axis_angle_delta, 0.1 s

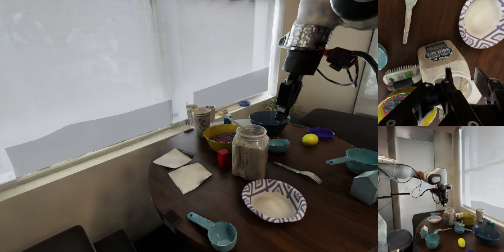R 500 85 208, 15 21 -97, -13 97 19, 35. Camera 299 608 420, 68 -62 -39, -69 -71 -9

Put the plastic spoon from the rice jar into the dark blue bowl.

position: 4.6 0.0 1.5; rotation: -0.61 -0.04 -0.79 6.3; gripper: 3.6
